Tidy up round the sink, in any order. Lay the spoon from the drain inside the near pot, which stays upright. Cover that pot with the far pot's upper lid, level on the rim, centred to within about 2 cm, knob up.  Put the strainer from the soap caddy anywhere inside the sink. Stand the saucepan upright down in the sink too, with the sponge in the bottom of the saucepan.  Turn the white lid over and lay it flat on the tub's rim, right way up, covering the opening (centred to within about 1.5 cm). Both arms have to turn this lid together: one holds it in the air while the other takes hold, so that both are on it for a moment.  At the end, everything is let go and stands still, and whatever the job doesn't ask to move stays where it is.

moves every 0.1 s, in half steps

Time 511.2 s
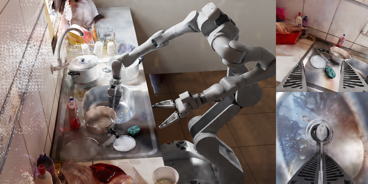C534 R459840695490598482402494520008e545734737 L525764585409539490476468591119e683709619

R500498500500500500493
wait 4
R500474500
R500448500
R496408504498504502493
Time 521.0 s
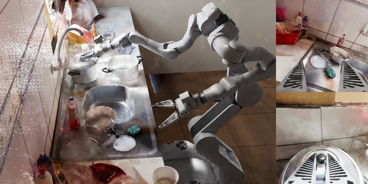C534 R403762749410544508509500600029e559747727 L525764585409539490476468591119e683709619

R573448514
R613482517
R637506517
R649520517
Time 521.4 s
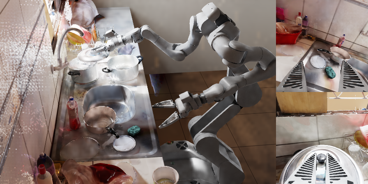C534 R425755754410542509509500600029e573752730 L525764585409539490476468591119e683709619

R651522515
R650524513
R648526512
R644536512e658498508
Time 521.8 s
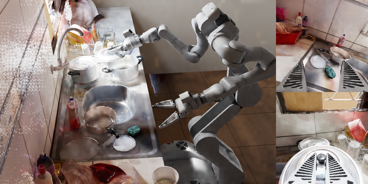C534 R453757758410542508509500600029e598756731 L525764585409539490476468591119e683709619

R638544509e667484501
R608542508
R578538503
R540520502
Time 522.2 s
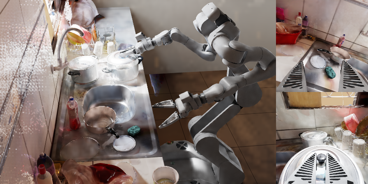C534 R472764759410544507508500600029e621753731 L525764585409539490476468591119e683709619

R518508504
R504498504
R502498504
R502498504
R502498504
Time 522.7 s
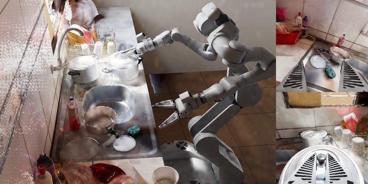C534 R473764759410544508509500600029e623752730 L525764585409539490476468591119e683709619

hold
hold
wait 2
R500510500
R500520500
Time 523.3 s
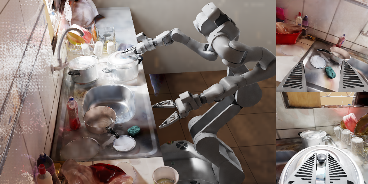C534 R473765760410543508509500600029e624752730 L525764585409539490476468591119e683709619

R500530498
R500530496500500500490
R500528496
R500528496
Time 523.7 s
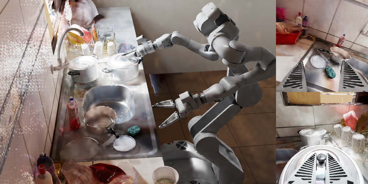C534 R473770760410543508509500600029e626751729 L525764585409539490476468591119e683709619

R500518496500500500524
R500508496500500500524
R500504496500498500518
R500506496
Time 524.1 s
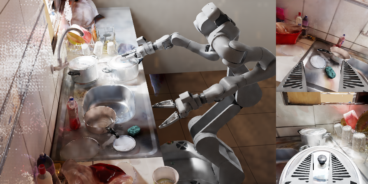C534 R473771760410543508509500600050e627751729 L525764585409539490476468591119e683709618

R500506498
hold
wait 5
R515478496 L489508507496514500500
R529456493 L481516512490526497500
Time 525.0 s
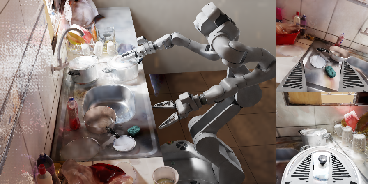C534 R474768759410542508508500600051e629750729 L525766585409540494481470594119e682712613

R549444459500492502500 L463524526484544496500e482564369
R561442426499482506500 L450530535482558496500e461574331
R560458396497474508500 L443536540478566496500
R553472381497472508500 L441538538476566495500
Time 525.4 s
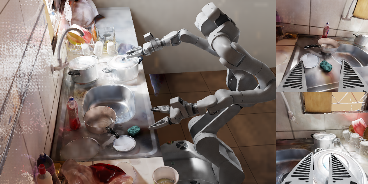C534 R484758743408538494494500600051e641744728 L517773591414545524518482597119e673723585

R550480377499470508496 L442548534475566491494
R547480386501472508500 L445556528471566489494
R536488415499478506500 L448564518469560487490
R527490439500484504500 L452570519470558485493
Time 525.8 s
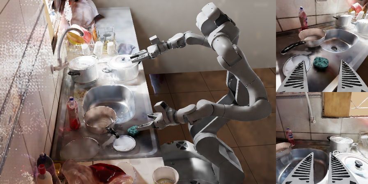C534 R492754722408533478476500597047e653735727 L508787598436559550558494582107e649727554

R513496469500492502500 L461556508473542487493
R505498491 L464538496479530492500
L480518496489514495500
L487500490494504501500
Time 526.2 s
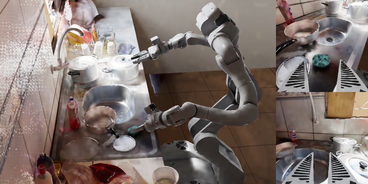C534 R493754720409532475474500597047e655733727 L504794599449568553571499570102e630723542

L496500498
L498500500
hold
hold
L492512503500492500500
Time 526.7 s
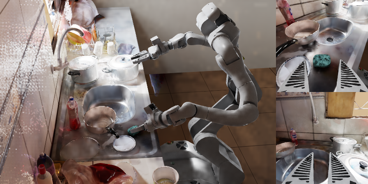C534 R493754719409532475474500597047e655733727 L503794599448568552570500571102e630724542

L485524508500484500500
L480530516502486498494
L476532517502490500494
L475528511500494500493
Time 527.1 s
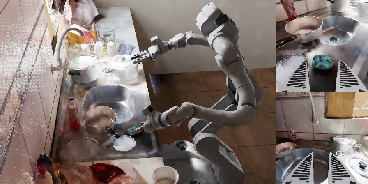C534 R493754720409532476474500597047e655733727 L500801602444568548565499576095e629728545

L479522512
L485510504500498500460
L494502499500500500460
L498502498500500500480
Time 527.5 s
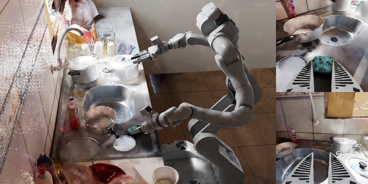C534 R493754720409532476474500597047e655733727 L497803603444568548564499577060e627730546

L500502498500500500493
L500500500500500500493
L500500500500500500493
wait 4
L492472501505496507490
L483444504511490513490
L464408516516478520490
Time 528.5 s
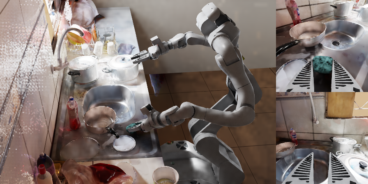C534 R493754720409532476474500597047e655733727 L494795603437562547560500580060e629733550

L449388524517468524490
L420406533512452515490
L397428541507438507490
L382440547504434500490
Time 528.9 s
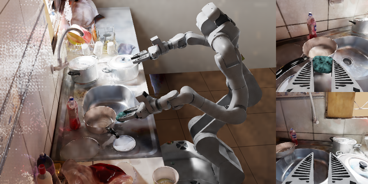C534 R493754720409532476474500597047e655733727 L478782610420555523527500596060e623747569

L374446544502432496490
L371482540502442486490
L373522536505454476490
L399564523505476472490
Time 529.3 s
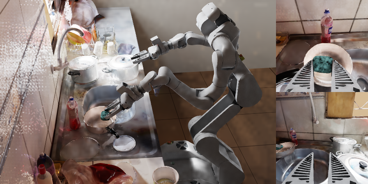C534 R493754720409532476474500597047e655733727 L454785615425565492489500599059e591756602

L425584522507496473490
L460576498502500484504
L479554504
L494530501500500498490e498500480
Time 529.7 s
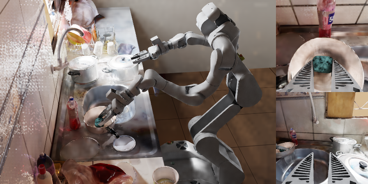C534 R493754720409532476474500597047e655733727 L447798616432573492488499599059e580752605

L500514504e496500483
hold
L500500500500500500504
hold
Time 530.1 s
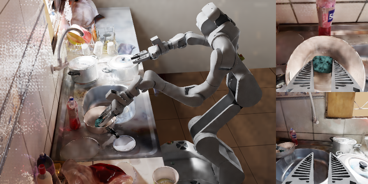C534 R493754720409532476474500597047e655733727 L447799616432573492488500599059e580752603

L500500500500500500490
L500500500500500500522
L500498500500500500522
L500498500500500500515
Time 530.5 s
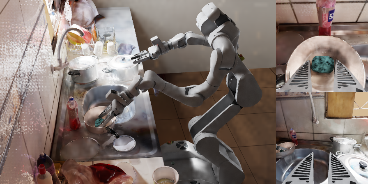C534 R493754720409532476474500597047e655733727 L447799616432573492488499599078e580752603

hold
hold
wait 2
L508474503500512498500
L518446504498522498500
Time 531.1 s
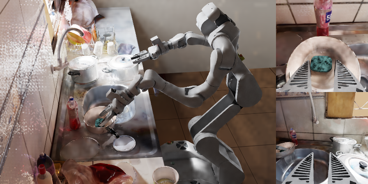C534 R493754720409532476474500597047e655733727 L448796618432574497493498600079e578751599

L527410491494540495500
L541382472491556491500e429360218
L555386438487576487496e439288177
L569394403484594482500e459222167
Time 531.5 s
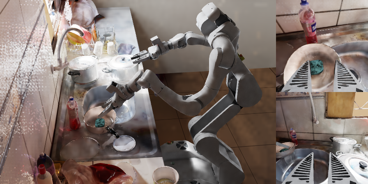C534 R493754720409532476474500597047e655733727 L449786624434573514518498598077e572741574

L577428350480600478491e488162189
L581460314479602473494e512152252
L582482288481598472492e521188325
L580494273483596472495e521244384
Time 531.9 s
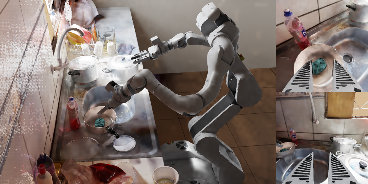C534 R493754720409532476474500597047e655733727 L452781618446577534556503583065e566711546

L582496290485582474500e525298416
L587498296485576474500e520342444
L586500310485570476500e510382465
L571496347486552482500e508420479
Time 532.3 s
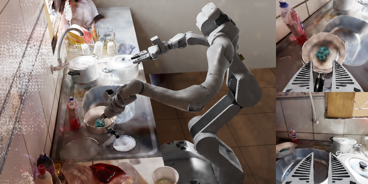C534 R493754720409532476474500597047e655733727 L460783599467583545581500559064e566692539

L550492391489532489500e508450487
L510484449496508498500
L497492490
hold
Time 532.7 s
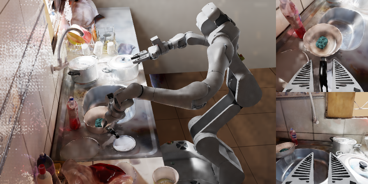C534 R493754720409532476474500597047e655733727 L464781589474585545585499552064e567687538

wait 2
L497526508498500502500
L492550515
L491564523498502500492
L487562525498500500492
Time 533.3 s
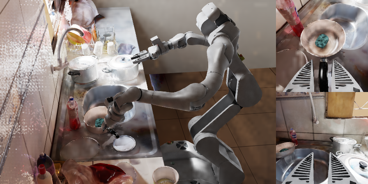C534 R493754720409532476474500597047e655733727 L462790591473586544585500553057e565691539

L487552527500500500492
L489548525
L492528513500500500464
L497510506500500500466
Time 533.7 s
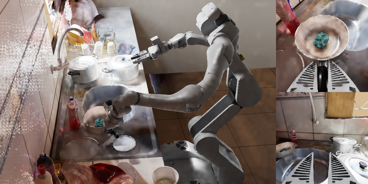C534 R493754720409532476474500597047e655733727 L460797595473586544585500553033e561695542

L498502500500500500485
L500502500500500500486
L500502500498500500486
L500502500498500500486
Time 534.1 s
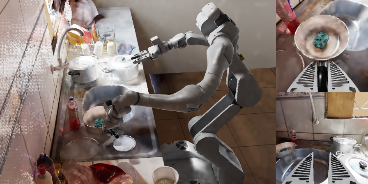C534 R493754720409532476474500597047e655733727 L460797595473586544585500553032e561695542

hold
hold
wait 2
L502476504
L501450508
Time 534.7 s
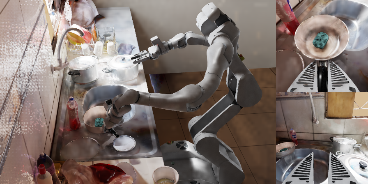C534 R493754720409532476474500597047e655733727 L461795595474586543585500553032e562694542

L517438544
L533440580
L534466614502500500490
L526488632502498500490
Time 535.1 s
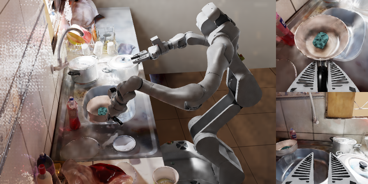C534 R493754720409532476474500597047e655733727 L465786612472586543584500554032e562694542

L514496648e461552544
L505498652e447556560
L499502657502500500490
L494498658
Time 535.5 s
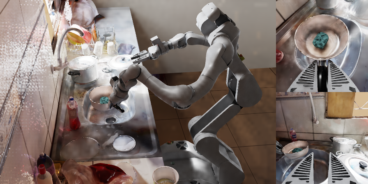C534 R493754720409532476474500597047e655733727 L465787640471586542584501555032e552703554

L495508652
L496520648502500498490
L498558610
L503590583
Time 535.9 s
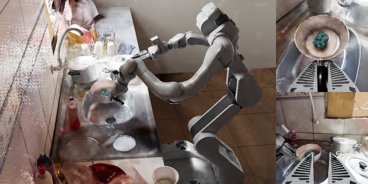C534 R493754720409532476474500597047e655733727 L464795664472586543583500555032e544711570

L501608544
L501608526e505528525
L501604512e506524521
L499594510
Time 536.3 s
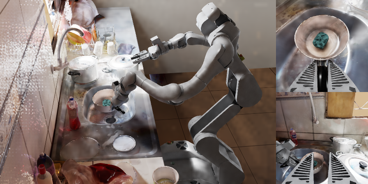C534 R493754720409532476474500597047e655733727 L464817668472586543583500555032e544717577

L497578510
L501568510
L501552510
L501544508
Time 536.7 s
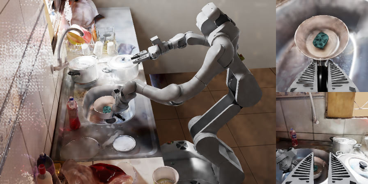C534 R493754720409532476474500597047e655733727 L464831669472586543583500555032e545721582

L499522506
L499506506
hold
hold
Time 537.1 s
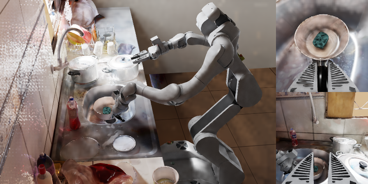C534 R493754720409532476474500597047e655733727 L464832669472586543583500555032e545722583

hold
hold
L502500500500500500524
L502500500500500500524
L502500500500500500518
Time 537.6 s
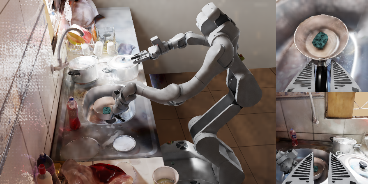C534 R493754720409532476474500597047e655733727 L464832670472586543583500555053e545722583

hold
hold
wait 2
L508476487
L515450474
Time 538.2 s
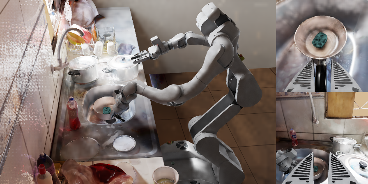C534 R493754720409532476474500597047e655733727 L465829668472586543584500555055e546722580

L514410461500492504500
L515382455497486506500
L514376447493482509500
L508378443491476511500
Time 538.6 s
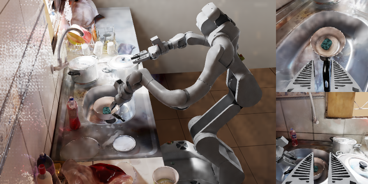C534 R493754720409532476474500597047e655733727 L465804658461584537576507565055e552721568

L505408416491474511500
L506438396491474511500
L482456353488472515500e539468422
L474468340488472515500e552478427
